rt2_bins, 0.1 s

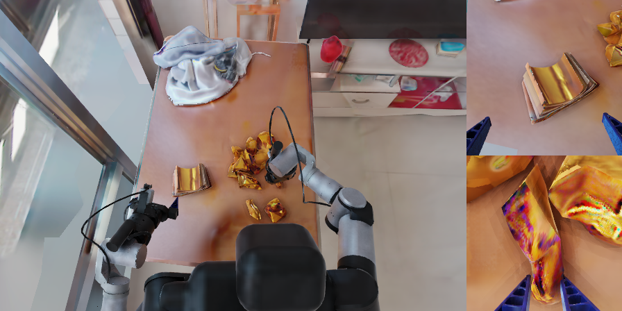R 449 -139 17, 10 2 -99, 28 -96 0, 28. L 342 312 217, 78 -23 -58, -27 -96 3, 103. Camera 47 46 1258, 39 1 -92, -2 -100 -2

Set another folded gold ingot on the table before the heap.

0 124 128 138 128 128 128 191 128 128 128 128 128 128 0
